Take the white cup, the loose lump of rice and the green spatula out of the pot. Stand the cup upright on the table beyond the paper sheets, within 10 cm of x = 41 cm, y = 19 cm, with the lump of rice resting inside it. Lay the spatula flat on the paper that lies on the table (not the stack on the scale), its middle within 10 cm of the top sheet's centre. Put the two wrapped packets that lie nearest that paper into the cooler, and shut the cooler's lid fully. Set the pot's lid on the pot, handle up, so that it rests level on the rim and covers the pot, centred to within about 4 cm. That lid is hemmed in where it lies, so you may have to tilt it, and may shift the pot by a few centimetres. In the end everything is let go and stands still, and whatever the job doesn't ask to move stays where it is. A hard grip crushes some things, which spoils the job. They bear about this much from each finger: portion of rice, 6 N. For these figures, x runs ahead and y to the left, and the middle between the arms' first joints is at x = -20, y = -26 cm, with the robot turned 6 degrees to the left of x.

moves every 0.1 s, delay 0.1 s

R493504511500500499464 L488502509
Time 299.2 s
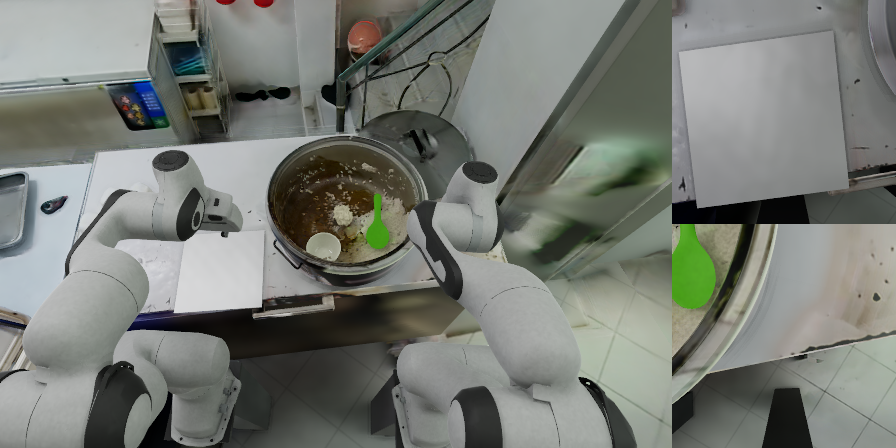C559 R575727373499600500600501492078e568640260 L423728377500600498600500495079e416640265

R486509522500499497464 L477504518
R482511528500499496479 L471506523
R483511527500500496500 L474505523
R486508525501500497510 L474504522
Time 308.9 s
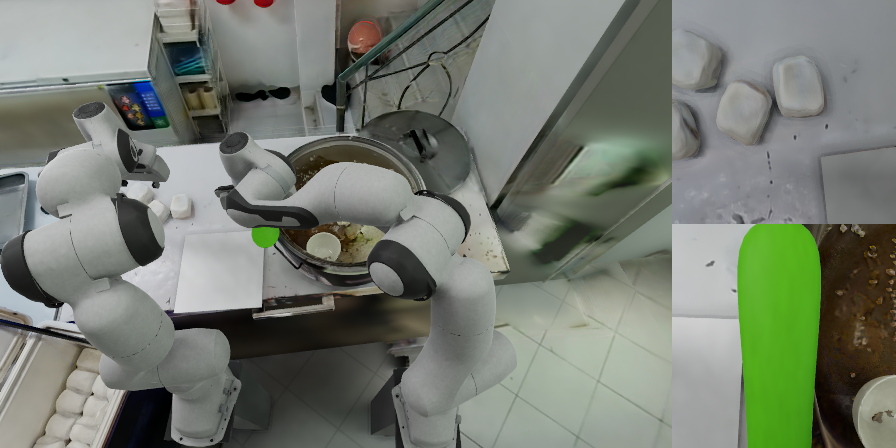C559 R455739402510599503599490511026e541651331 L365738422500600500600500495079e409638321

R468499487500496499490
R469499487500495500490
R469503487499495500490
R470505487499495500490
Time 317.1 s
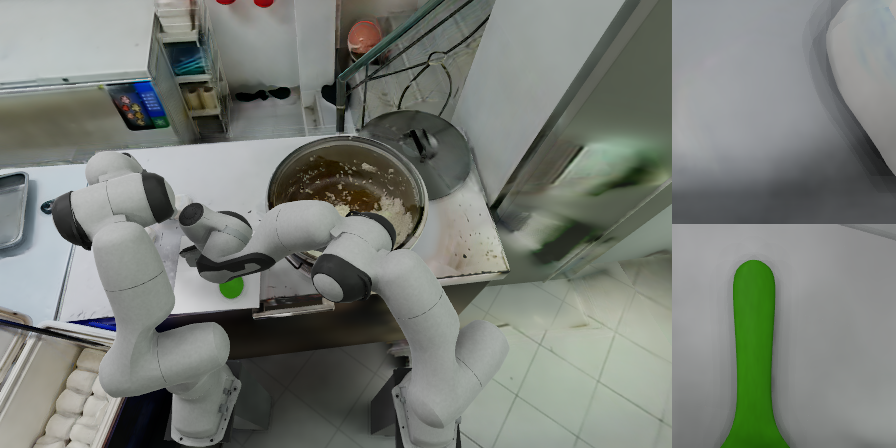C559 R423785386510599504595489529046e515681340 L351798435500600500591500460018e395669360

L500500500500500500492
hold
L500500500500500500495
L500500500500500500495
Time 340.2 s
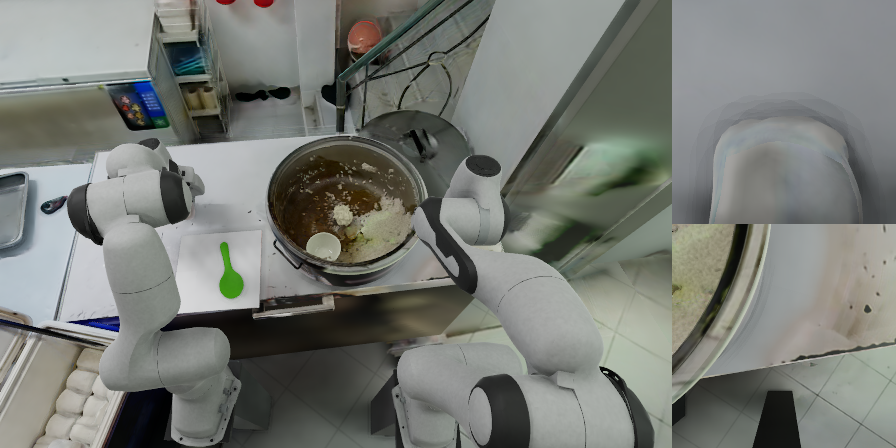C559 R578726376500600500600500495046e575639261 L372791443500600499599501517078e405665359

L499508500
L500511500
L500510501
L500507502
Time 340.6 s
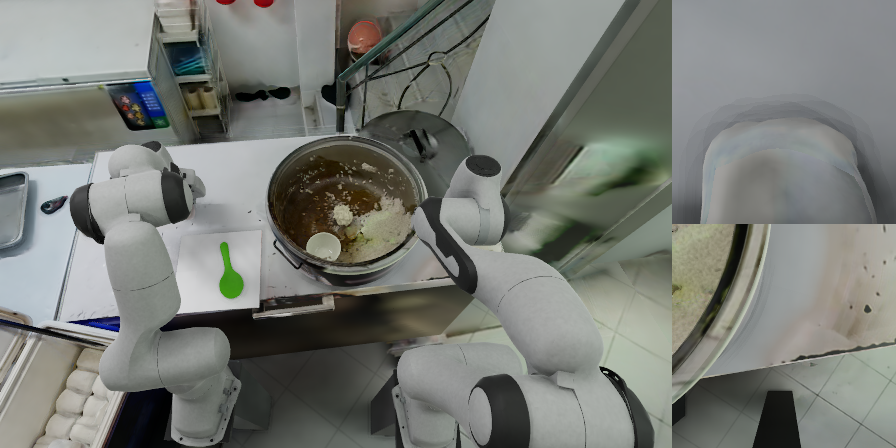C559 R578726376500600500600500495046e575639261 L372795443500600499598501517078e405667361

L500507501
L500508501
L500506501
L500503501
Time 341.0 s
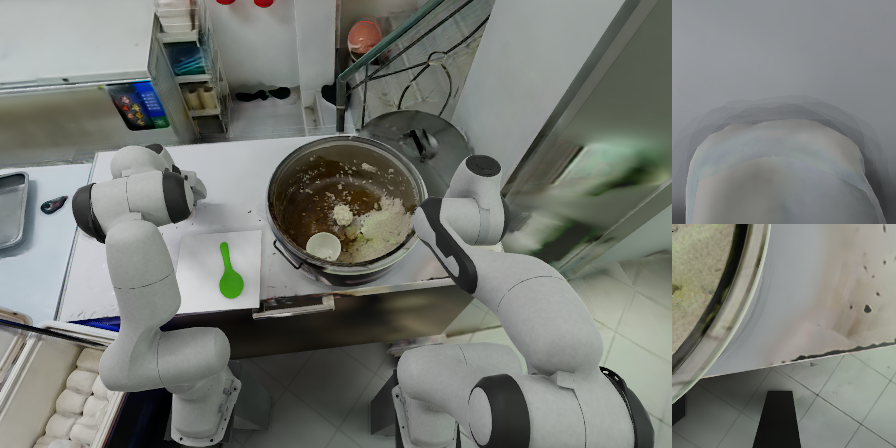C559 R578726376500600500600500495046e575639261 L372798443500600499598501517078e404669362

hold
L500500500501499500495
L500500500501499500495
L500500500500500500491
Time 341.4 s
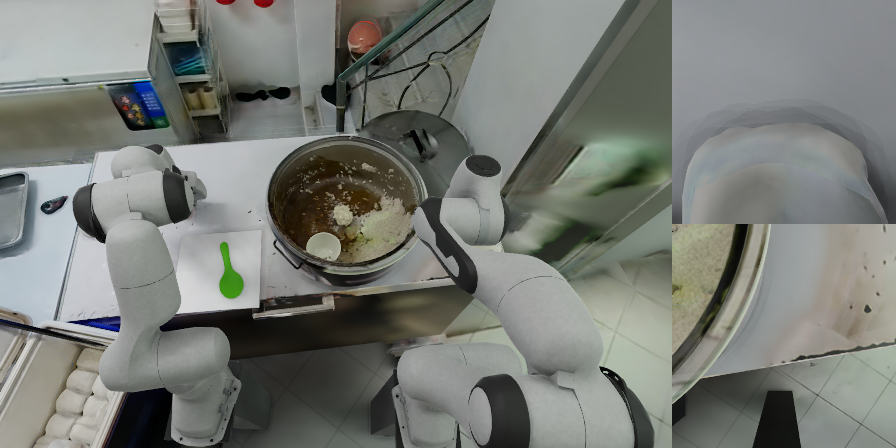C559 R578726376500600500600500495046e575639261 L372798443500600500598501518072e404669362

L500500500500500499491
L500500500500500500495
L500500501500500500491
L500500501500500500495
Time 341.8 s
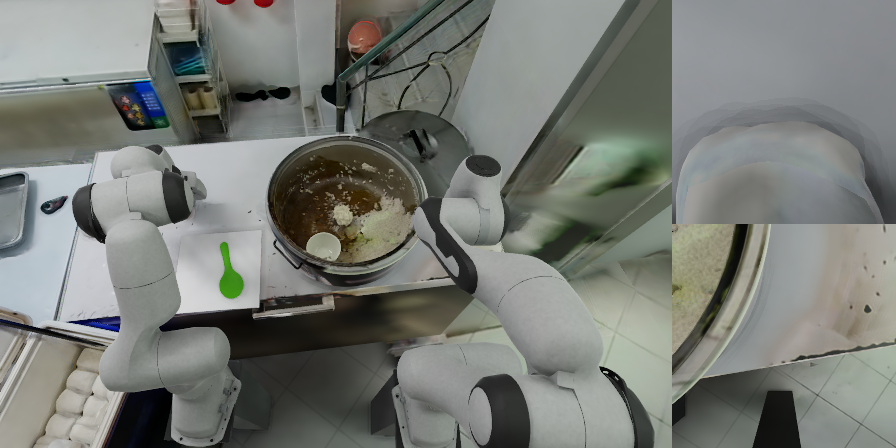C559 R578726376500600500600500495046e575639261 L372798443500600500598500518064e404669362

L500500500500500500495
L500500500500500500495
L500500500500500500506
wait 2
L499476498
L498452496500499500500
L493445479500495500500
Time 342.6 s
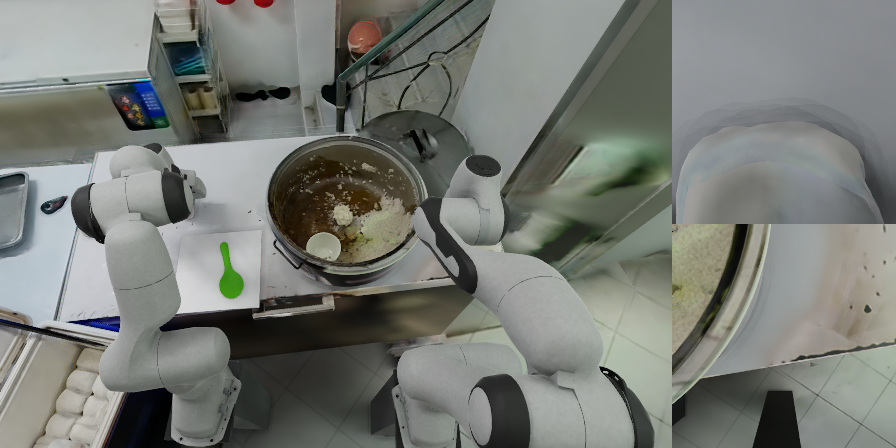C559 R578726376500600500600500495046e575639261 L372793443500600500598500518064e404667360

L489460464499492500500
L488487458500492501500
L489494465501493501500
L491495469500494500500
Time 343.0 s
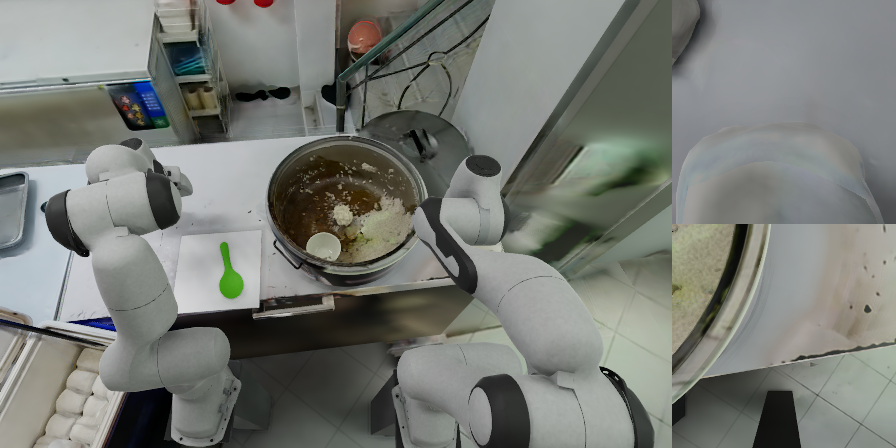C559 R578726376500600500600500495046e575639261 L367779430500600500596500528064e405654348

L490495467500493500500
L489494467501493500500
L490495467501493500500
L490495467500493500500
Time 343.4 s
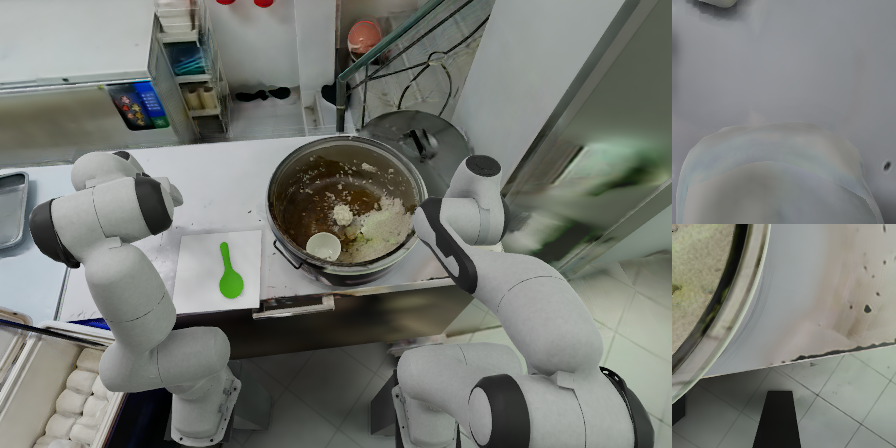C559 R578726376500600500600500495046e575639261 L363777417500600500592500538064e405648341

L489494467500493500500
L490494467500493500500
L489494467501493500500
L489495467501493500500
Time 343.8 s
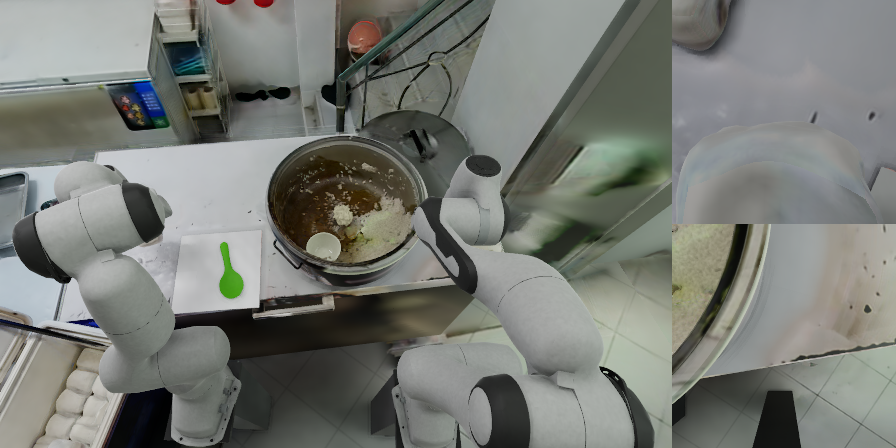C559 R578726376500600500600500495046e575639261 L358775403500600499588500548064e404644333

L490495467500493500500
L490495467500493500500
L490494468500493501500
L490495468500494501500
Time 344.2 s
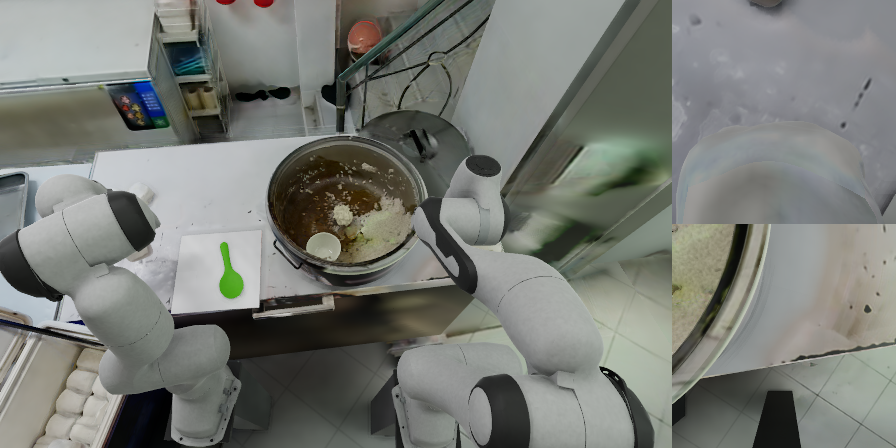C559 R578726376500600500600500495046e575639261 L353773390500600500582500557064e404640325

L489494467500494500500
L489494467501493500500
L489495467500493500500
L490495467500493500500
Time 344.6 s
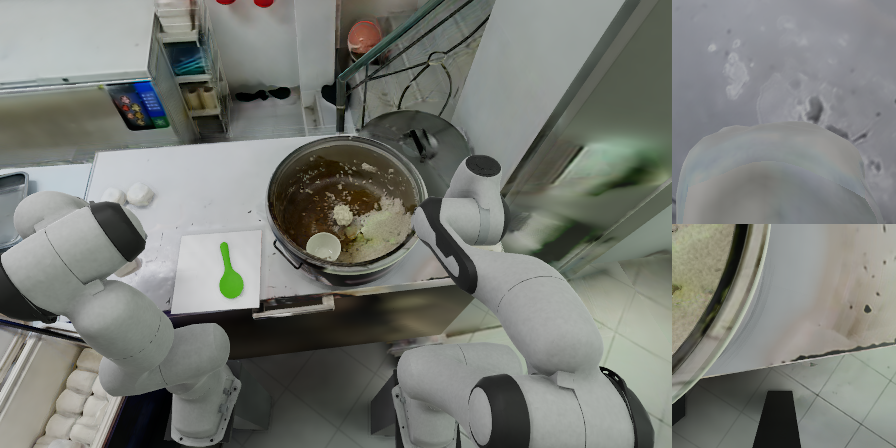C559 R578726376500600500600500495046e575639261 L348771376500600500575500566064e403638316

L490495468500493500500
L490495467500493500500
L491495467500493500500
L491495467500493500500
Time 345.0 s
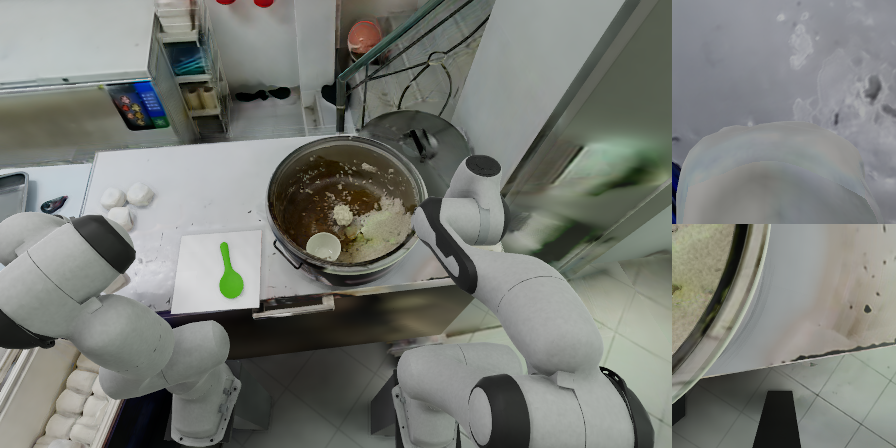C559 R578726376500600500600500495046e575639261 L344769362500600500568500574064e403636307

L491496467500494500500
L491496466500494500500
L491497467500493499500
L492497468500493499500
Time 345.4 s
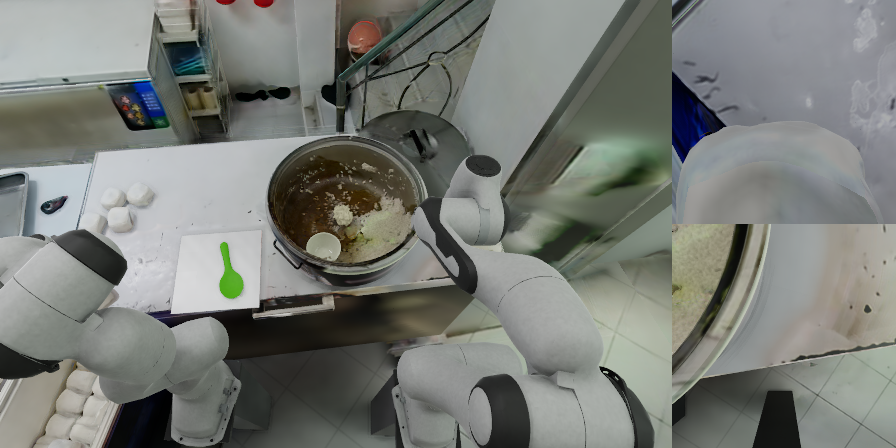C559 R578726376500600500600500495046e575639261 L340768348501600500560500580064e404635299

L492497467499493499500
L492498466499493499500
L492498467500493499500
L492498467500493499500
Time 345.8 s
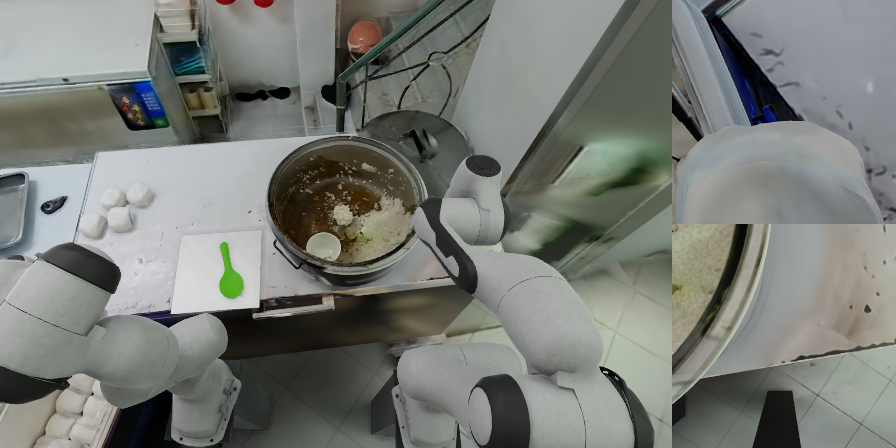C559 R578726376500600500600500495046e575639261 L336767334502600499550500586064e406635292

L494498467500493499500
L493498467499494499500
L494499467500494498500
L494500467499493498500
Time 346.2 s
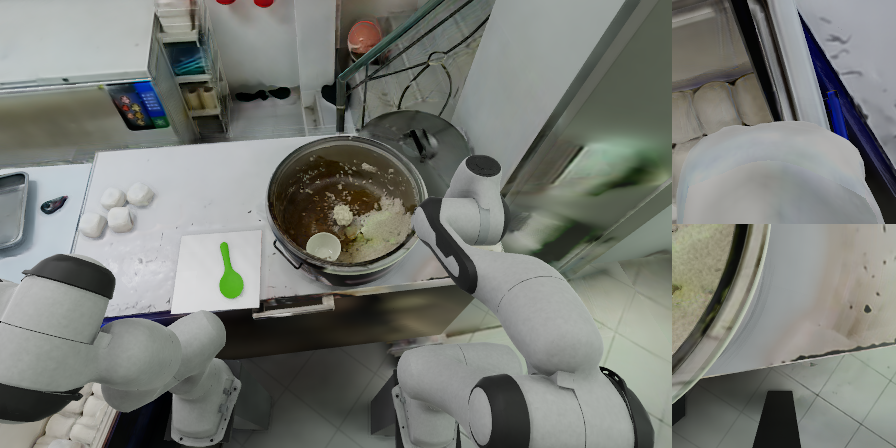C559 R578726376500600500600500495046e575639261 L332766318505600498540500592064e408635287

L493499467500493498500
L493502467500493498500
L493505467500493498500
L493507468499494498500
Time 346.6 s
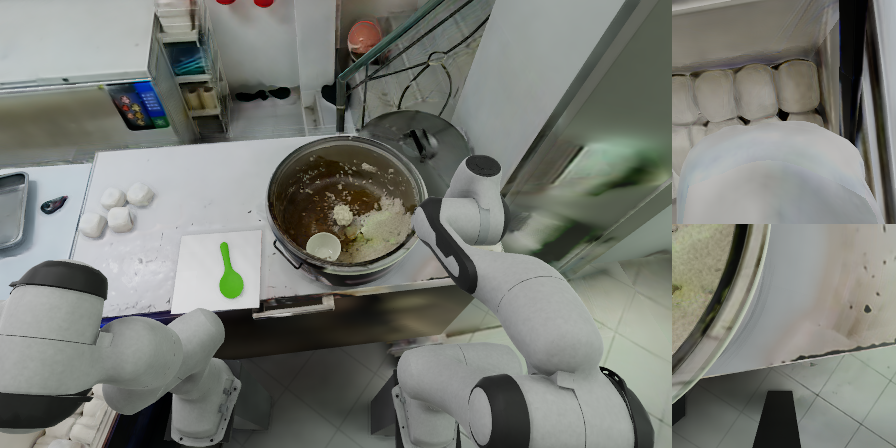C559 R578726376500600500600500495046e575639261 L330767306507600498530499595064e408635286

L493514472499494499500
L493520475500494499500
L494524477500495499500
L495528485
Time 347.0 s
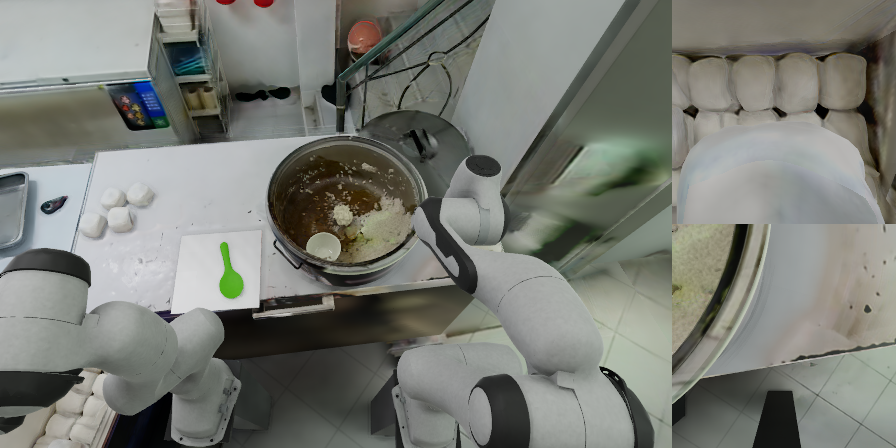C559 R578726376500600500600500495046e575639261 L327773293510600498521500598064e400636293

L496532491500498500500
L498535493
L497535497
L497533499
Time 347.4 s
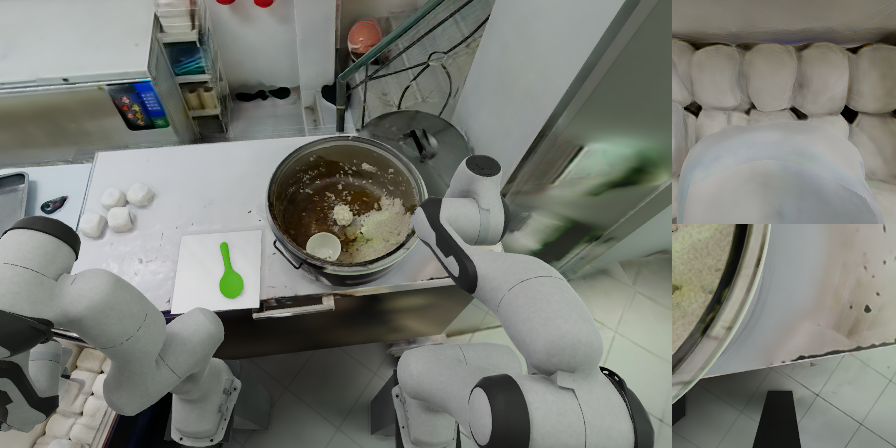C559 R578726376500600500600500495046e575639261 L326786289510599497519501598064e384642309

L498534499
L499535500
L498535501
L499532500
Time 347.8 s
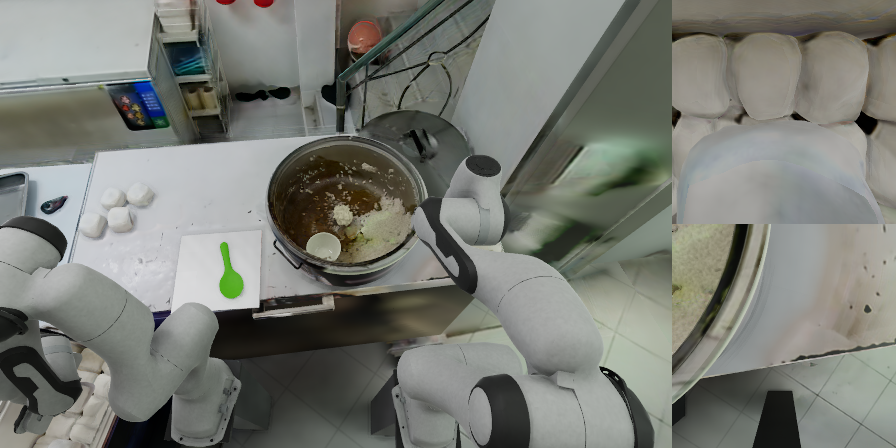C559 R578726376500600500600500495046e575639261 L326801289511599498519500598064e371651314

L499520499
L499515500
L499514500
L500518499
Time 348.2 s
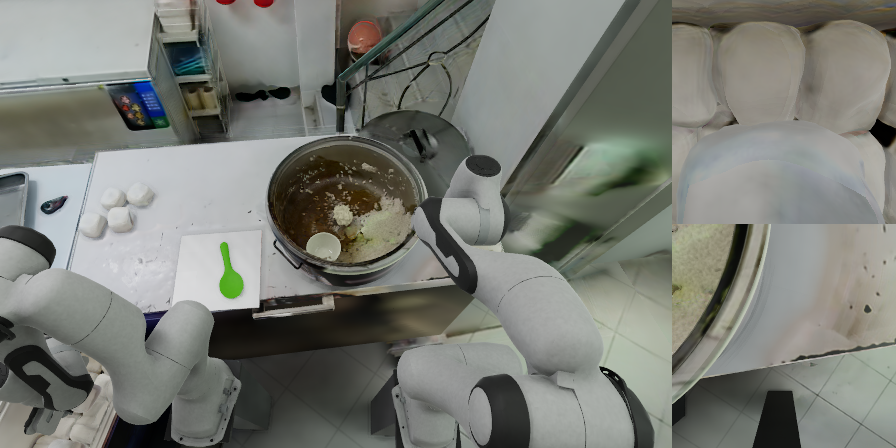C559 R578726376500600500600500495046e575639261 L326809289510599498519500598064e362658313

L500515499
L499509501
L500507500
L500507499
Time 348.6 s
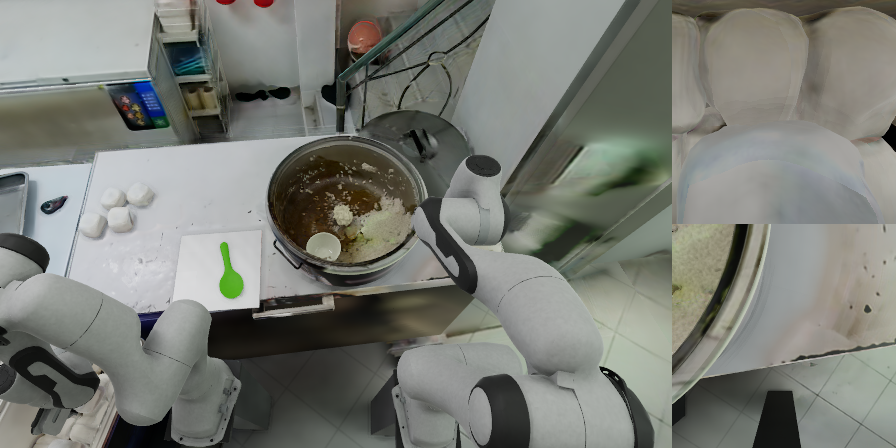C559 R578726376500600500600500495046e575639261 L326815289510599498519500598064e357663312

L500507499
L500507499
L500507499
L500504499
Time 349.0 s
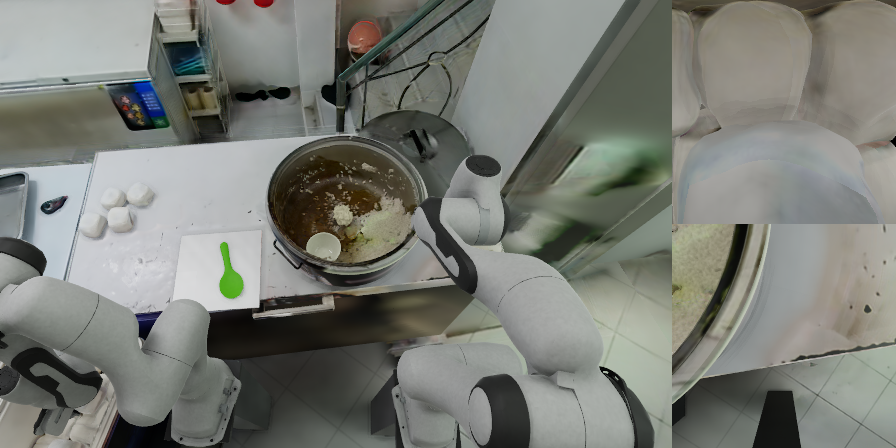C559 R578726376500600500600500495046e575639261 L326818289510599498519500598064e355665311

hold
hold
hold
L501500500500499500515
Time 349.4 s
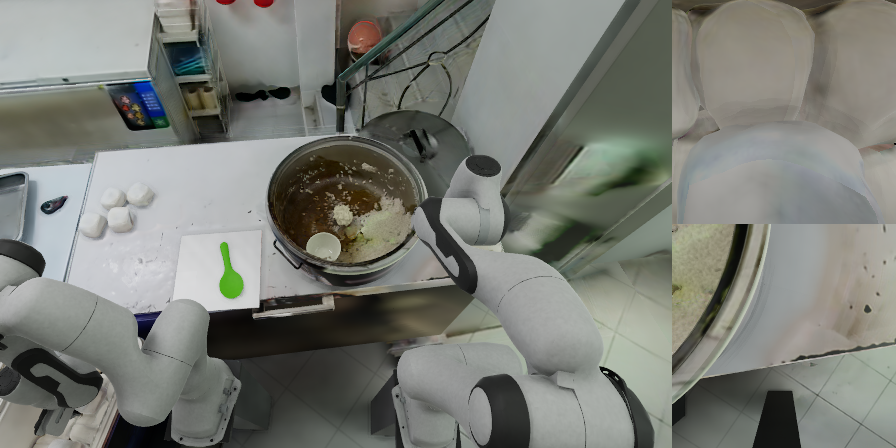C559 R578726376500600500600500495046e575639261 L326818289510599498519500598064e355666311

L501500500500499500515
L501500500500500500511
hold
hold
